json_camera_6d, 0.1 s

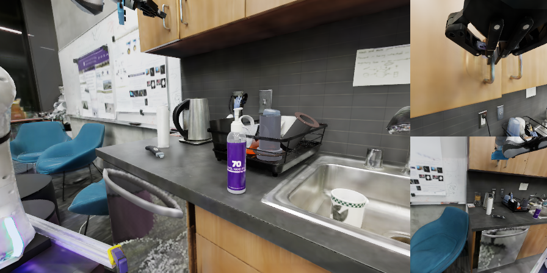R -190 -544 893, 88 28 39, 35 17 -92, 11. Camera 240, -3 -98 -19
{"arm": {"position": [-0.190, -0.544, 0.893], "rotation": [0.326, -0.944, -0.050, 0.352, 0.170, -0.920], "gripper": 0.011}}

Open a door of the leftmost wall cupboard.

{"arm": {"position": [-0.239, -0.534, 0.860], "rotation": [0.323, -0.946, -0.038, 0.362, 0.161, -0.918], "gripper": 0.000}}
